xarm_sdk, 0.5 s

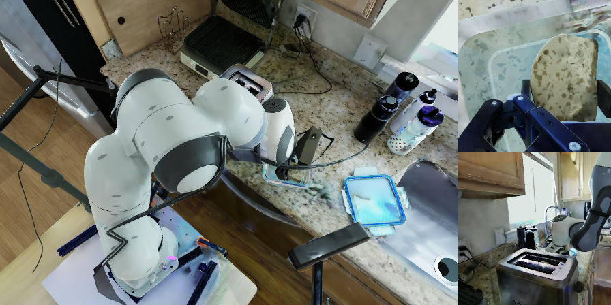R 490 -191 15, 6 -32 -95, -97 -25 2, 67. Camera 40 -292 984, 34 29 -90, 64 -77 -1
arm.set_servo_cartesian([490.4, -191.3, 14.8, 178.5, -18.8, -75.1])
arm.set_gripper_position(649)

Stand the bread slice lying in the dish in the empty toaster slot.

arm.set_servo_cartesian([487.0, -192.6, 15.9, 178.4, -18.9, -75.2])
arm.set_gripper_position(655)
